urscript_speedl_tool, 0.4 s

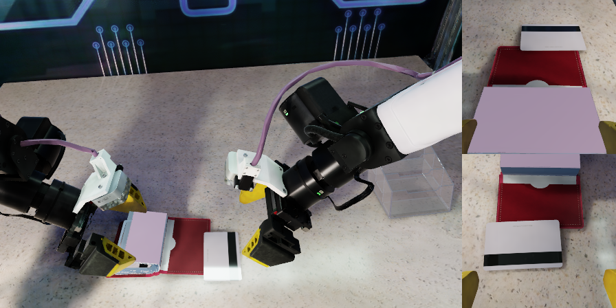R 10 443 352, -70 72 -1, -2 -1 100, 95. L -161 457 351, 80 60 -1, 1 -3 -100, 91. Camera 495, -2 66 75, 100 4 0

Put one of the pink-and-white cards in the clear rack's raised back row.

speedl(in_tool([0.000, 0.000, 0.001, 0.00, -0.01, 0.00]), a=5) # right
rq_move(1) # right
speedl(in_tool([0.000, 0.000, 0.000, 0.00, 0.00, 0.00]), a=5) # left
rq_move(21) # left
